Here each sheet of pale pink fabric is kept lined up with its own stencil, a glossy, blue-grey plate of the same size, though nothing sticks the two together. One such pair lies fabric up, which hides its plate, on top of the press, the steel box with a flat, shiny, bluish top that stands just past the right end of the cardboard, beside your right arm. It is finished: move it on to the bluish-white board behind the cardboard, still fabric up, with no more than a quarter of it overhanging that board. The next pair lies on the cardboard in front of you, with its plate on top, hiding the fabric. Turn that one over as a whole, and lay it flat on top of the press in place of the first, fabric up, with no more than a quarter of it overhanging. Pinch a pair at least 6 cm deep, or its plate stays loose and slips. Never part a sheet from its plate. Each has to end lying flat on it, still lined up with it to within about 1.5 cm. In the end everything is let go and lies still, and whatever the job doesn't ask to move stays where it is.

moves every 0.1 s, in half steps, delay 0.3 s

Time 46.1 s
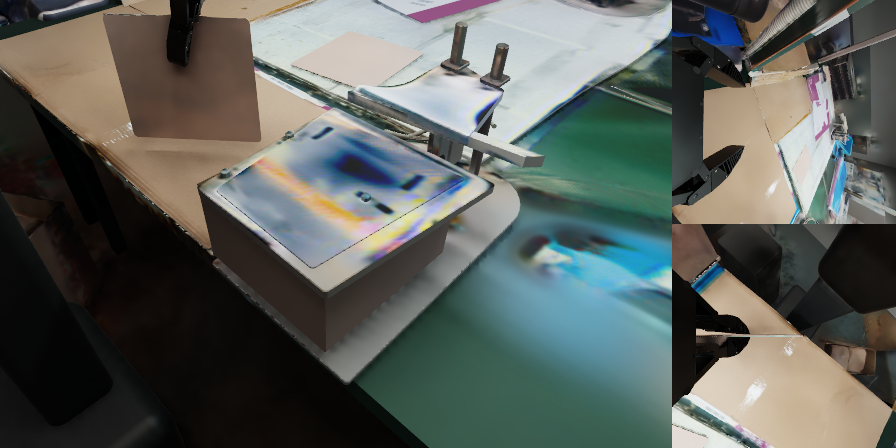C544 R439591428468594493509511599003e473513349 L350576537575559531537502407095e266577464

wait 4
R503488491495514507497
R505474483493526516497
R511468482493532519497
R511470482493532519497
R513472481493532519497
R511474482496532521497
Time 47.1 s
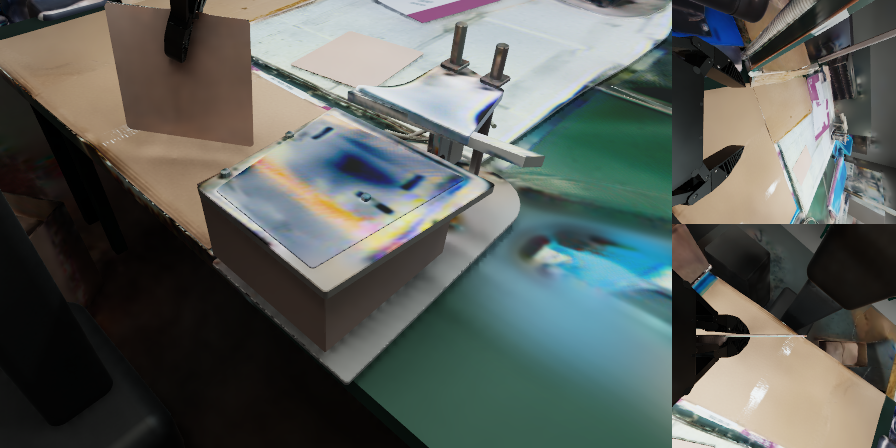C544 R440588426460591493520516597003e473513346 L350576537575559531537502407095e266577464

R511480482498534521497
R511482482500534522497
R511486482502532522497
R511488482502532522497
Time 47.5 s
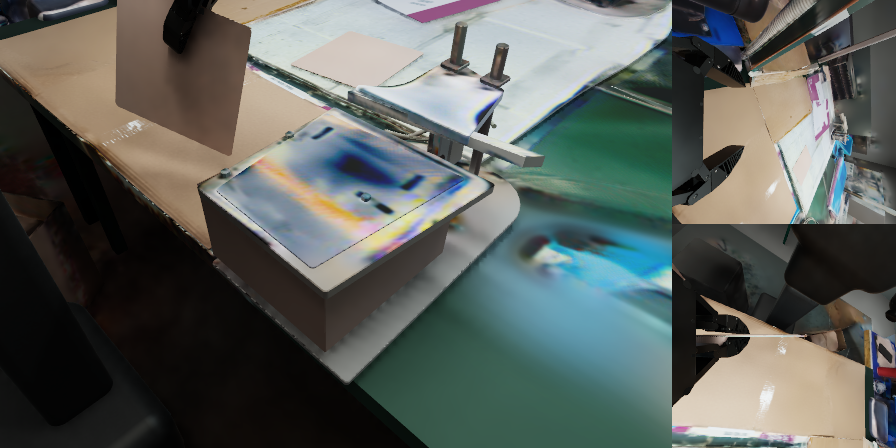C544 R441583422447585499536524590003e472515339 L350576537575559531537502407095e266577464

R511492480504532522497
R510494478504532522497
R508496476504532524497
R508498478506532523497
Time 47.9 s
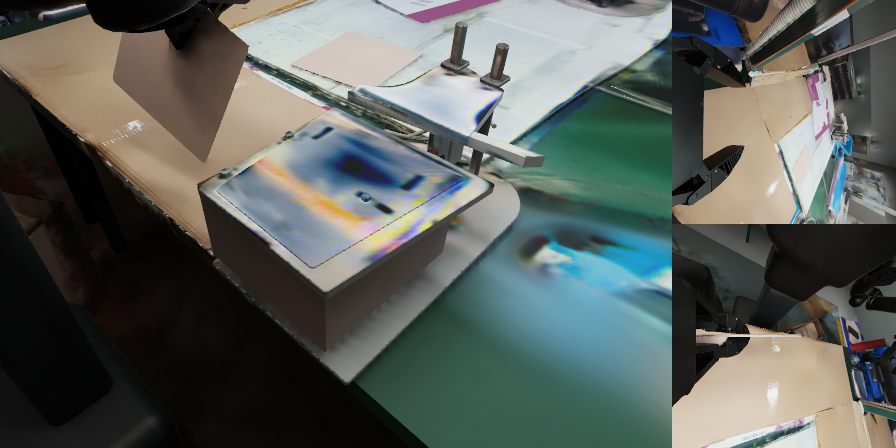C544 R443579418434574515554532578003e469520326 L350576537575559531537502407095e266577464

R508500478508532521497
R508500476508532521497
R508498476508532523497
R508500476508532521497
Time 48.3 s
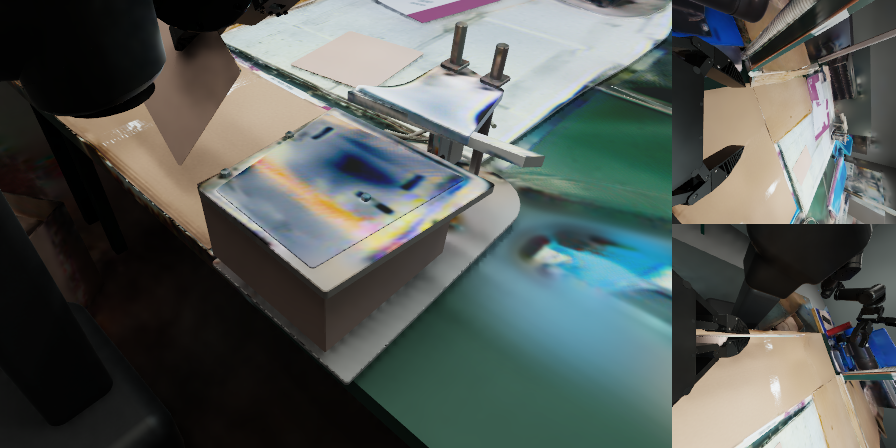C544 R445577414429561534565538566003e463526314 L350576537575559531537502407095e266577464

R508500474508532521497
R508498474508532521497
R510498474508532521497
R510498474508532521497
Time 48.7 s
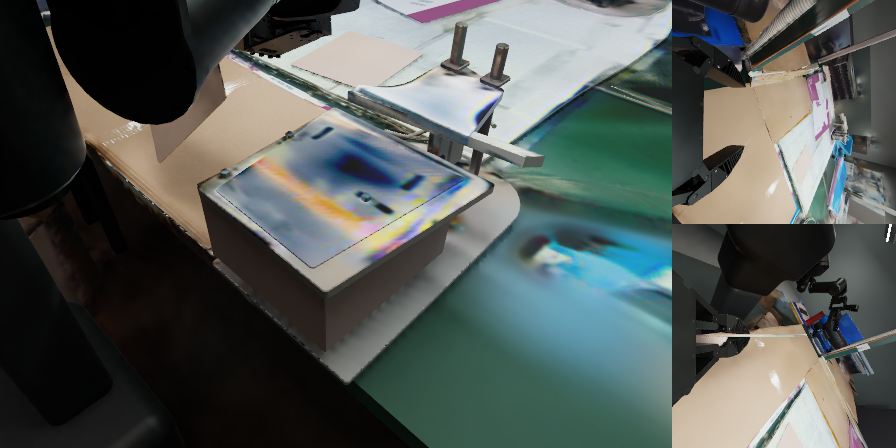C544 R447576410430549552572544554003e455533303 L350576537575559531537502407095e266577464

R511498472508534521497
R511498470507534519497
R511496470507534519497
R511494470507534519497
